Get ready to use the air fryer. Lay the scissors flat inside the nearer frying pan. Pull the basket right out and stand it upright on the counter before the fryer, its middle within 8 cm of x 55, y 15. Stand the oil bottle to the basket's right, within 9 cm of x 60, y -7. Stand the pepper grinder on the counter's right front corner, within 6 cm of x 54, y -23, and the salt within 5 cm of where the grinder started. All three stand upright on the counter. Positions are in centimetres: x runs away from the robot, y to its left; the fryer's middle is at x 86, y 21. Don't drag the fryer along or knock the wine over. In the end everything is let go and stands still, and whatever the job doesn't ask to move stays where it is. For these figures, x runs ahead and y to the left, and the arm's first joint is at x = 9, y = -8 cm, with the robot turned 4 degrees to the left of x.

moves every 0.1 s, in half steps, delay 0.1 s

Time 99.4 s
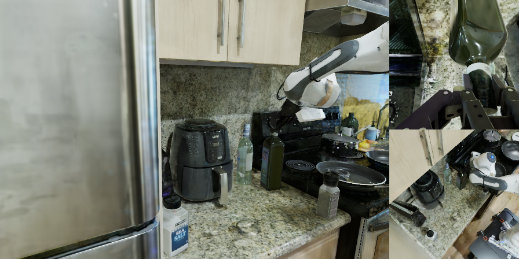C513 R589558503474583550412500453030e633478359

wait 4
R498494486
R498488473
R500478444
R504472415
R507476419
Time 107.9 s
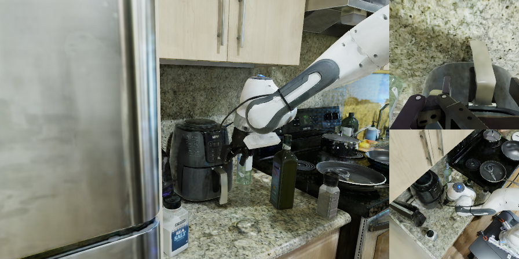C513 R536586460485596524413499450074e622480363

R478516519499506496500
R482512516499506496500
R485512513501506498500
R487512512501506496500
R488514510501504496500
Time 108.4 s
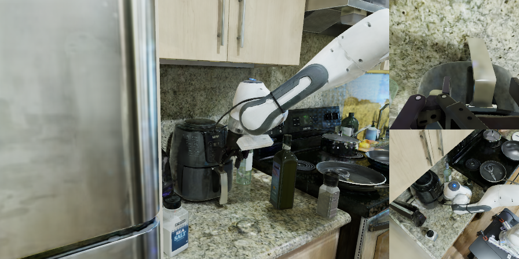C513 R533589463487597522413499451074e620482370

R486514510
R488510508
R491506505503506497500
R492502502503506497500
R494500500503504497500
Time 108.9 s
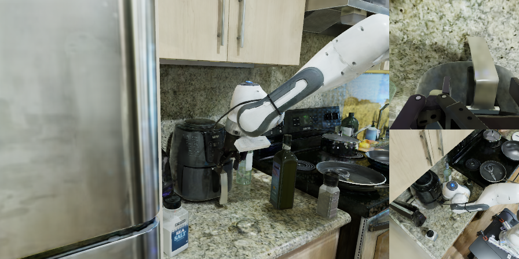C513 R532591464487597521413499451074e620484373

R495498497
R495498497
R497500497
hold
hold
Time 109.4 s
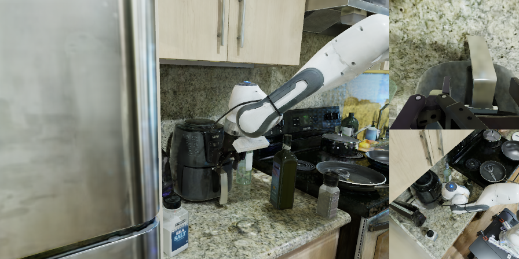C513 R531591464488597522413501451074e619484373

hold
hold
hold
R495512506
R490522507
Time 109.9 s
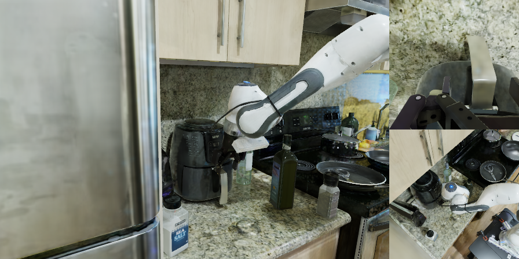C513 R531591464489597522412501452074e619484374

R484532511
R478536511
R474534512
R474528510
R476520511
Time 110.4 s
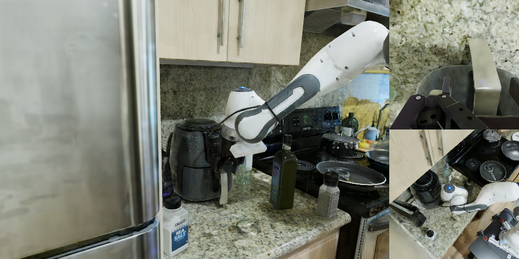C513 R530596465491597521412502452074e618486378

R478516511504500505495
R481514512504500505495
R481516512504500505500
R481516512504500505500
R482512510504498505494
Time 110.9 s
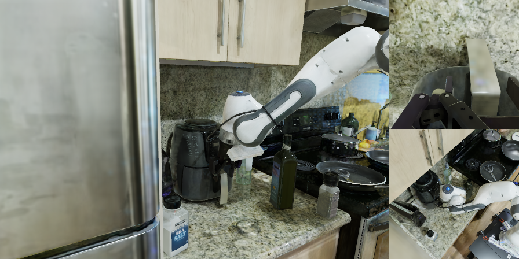C513 R529600465491597521412502453069e617487381

R486508508504498505494
R488504508504498505491
R490502507
R490500507504498505460
R489500505504498505460
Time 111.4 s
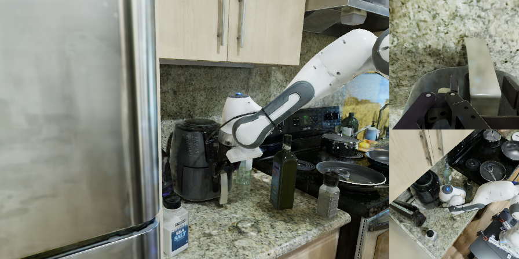C513 R528601466490597521412501453058e616488382

R493502504503498503460
R496502501501500502460
R499502498500500500460
R496502495500500500468
R496502495500500500468
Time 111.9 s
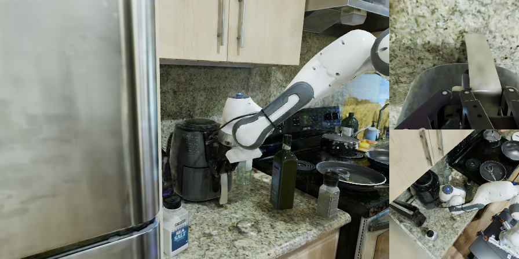C513 R527601467489597522412501453031e616488382

R497502497500500500468
R497502497
R497502497
R497502497
R497502497
R497502497
R497502497
R497502497
R497502497
R497502497
R497502497
R497502497
R497502497
R498490499
R500478500
R505478490
R509478483
R516480470
R523480458
R532480440
R542482423
R553482405
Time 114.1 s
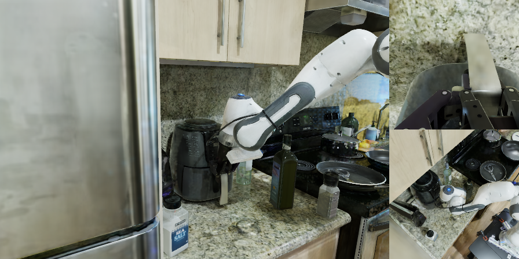C513 R528601465488597523412500453031e617487379

R561480394
R568480384
R573478380
R563478404
R565476408
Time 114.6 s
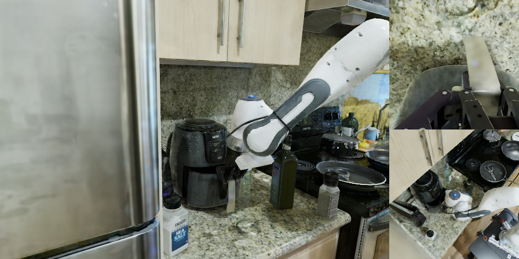C513 R533602451488597521412499453032e619483370

R565474410
R554474430
R556476423
R559478418
R551478433
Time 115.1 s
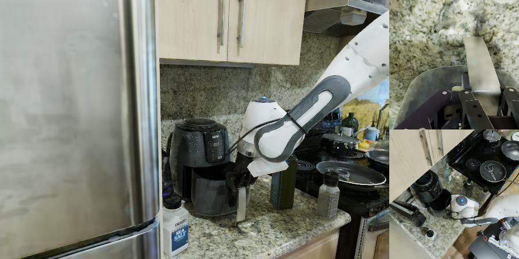C513 R541602437489597520412499453031e623479356

R554478434506498500490
R554478434506498500490
R552478437506498500490
R553478439506498500490
R551482441504498499490
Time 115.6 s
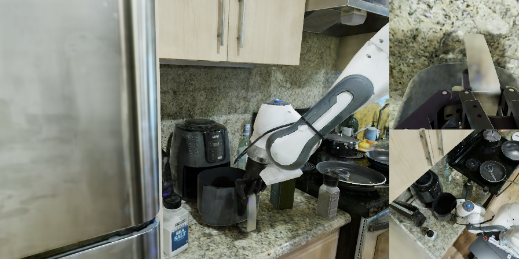C513 R546602426489597520412499453032e626478345

R551488445499498498490
R542492460
R540494465497500497490
R538496468496500495490
R538498466494500493490
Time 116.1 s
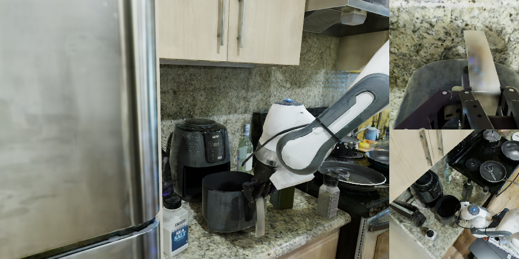C513 R550602420488597521412499453031e630478337

R536498466494498493490
R538498466492498494490
R538500466492498494490
R537500464492500494490
R535502465492500494490
